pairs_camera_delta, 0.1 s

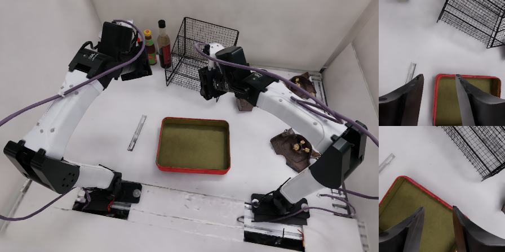R 60 -129 753, -44 -23 87, 85 -40 33, 41. L -155 -182 713, 14 -34 93, 97 -14 -19, 45. Camera 826, 2 -50 -86

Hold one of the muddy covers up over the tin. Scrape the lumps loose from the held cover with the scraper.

R: position x=+32 y=+9 z=+0 rotation rx=-3.6 ry=+6.1 rz=+9.0 grip=-1 | L: position x=-13 y=+35 z=+24 rotation rx=-9.1 ry=-4.0 rz=+5.6 grip=-1
